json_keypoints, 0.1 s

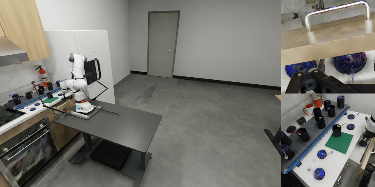R 328 -65 96, 7 -2 -100, 16 99 -1, 83. Camera -1264 1089 1081, 33 -83 -45, -93 -37 0
{"arm": {"points": [319.7, -61.6, 215.9, 319.6, -115.3, 96.9, 336.1, -13.8, 95.6]}}

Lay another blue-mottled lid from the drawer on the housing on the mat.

{"arm": {"points": [323.4, -60.4, 199.6, 321.6, -111.9, 79.6, 338.9, -10.1, 80.1]}}
